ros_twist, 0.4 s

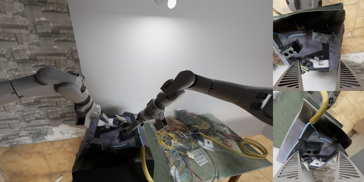R 393 30 497, 24 49 -84, -72 67 19, 119. L 410 254 523, 44 -1 -90, -3 100 -3, 119. Base. Camera -110 24 969, 91 0 -41, 0 -100 1

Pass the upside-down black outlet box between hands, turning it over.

right_twist: {linear: {x: 0.000, y: 0.000, z: 0.000}, angular: {x: 0.00, y: 0.00, z: 0.00}}
right_gripper: {position: 0.119}
left_twist: {linear: {x: 0.000, y: 0.000, z: 0.000}, angular: {x: 0.00, y: 0.00, z: 0.00}}
left_gripper: {position: 0.119}
cmd_vel: {linear: {x: 0.049, y: -0.006}, angular: {z: -0.017}}
